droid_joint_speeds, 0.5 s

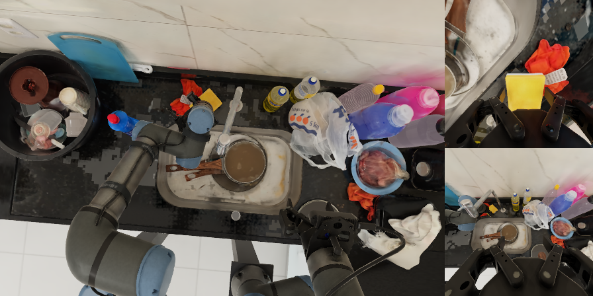R joints -72 -54 -111 -76 81 14, 375 -314 621, 51 -1 -86, 0 -100 1, 87. L joints -104 -127 -98 -30 98 -149, 661 -11 194, 30 7 -95, 67 70 25, 88. Camera 456 -100 1331, 5 0 -100, 8 -100 0

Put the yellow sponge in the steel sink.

[0.00, 0.00, 0.00, 0.00, 0.00, 0.00, 0.01, 0.00, 0.00, 0.00, 0.01, -0.01, 0.00, 0.67]
